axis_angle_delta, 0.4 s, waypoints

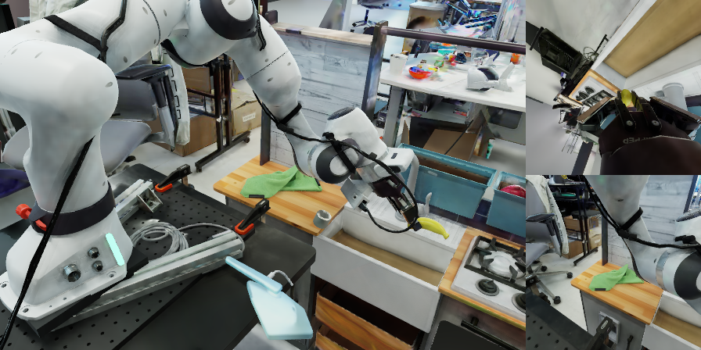R 621 -384 84, 23 -56 -80, 71 66 -25, 25. Camera -227 -594 722, 66 54 -53, 63 -77 0

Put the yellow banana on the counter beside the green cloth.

position: -0.8 16.0 0.2; rotation: -0.12 -0.86 0.49 2.7; gripper: 0.0
